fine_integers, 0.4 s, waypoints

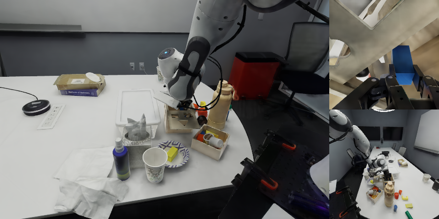R 608 -101 102, 0 -42 -91, 100 2 -1, 30. Camera 160 535 605, 56 -62 -56, -72 -69 4
60783,-10068,10215,19591,20097,-4435,3007

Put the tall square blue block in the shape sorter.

61403,-10424,8352,19336,20184,-4280,2
